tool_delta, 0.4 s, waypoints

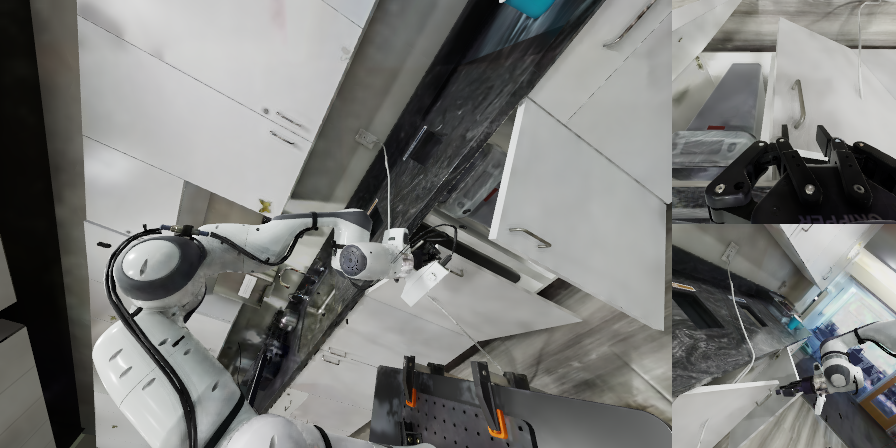R -214 455 541, 4 88 48, -100 1 7, 40. Camera 406, -39 21 90, 47 89 0

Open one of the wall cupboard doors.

R397478376495483494500
